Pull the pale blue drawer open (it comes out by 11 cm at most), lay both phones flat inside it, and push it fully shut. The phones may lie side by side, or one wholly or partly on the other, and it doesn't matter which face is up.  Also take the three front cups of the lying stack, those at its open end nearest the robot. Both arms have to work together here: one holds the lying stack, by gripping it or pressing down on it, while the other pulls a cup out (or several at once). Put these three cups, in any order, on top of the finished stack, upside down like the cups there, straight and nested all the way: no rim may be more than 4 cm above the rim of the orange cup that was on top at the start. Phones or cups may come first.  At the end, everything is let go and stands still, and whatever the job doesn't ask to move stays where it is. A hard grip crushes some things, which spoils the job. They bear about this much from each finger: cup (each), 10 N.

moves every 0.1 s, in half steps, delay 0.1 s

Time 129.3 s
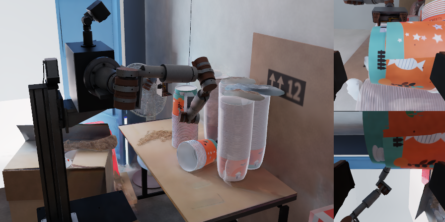C520 R531661743486501599498600499071e548601622 L509661799542501409498600500073e404638865

done
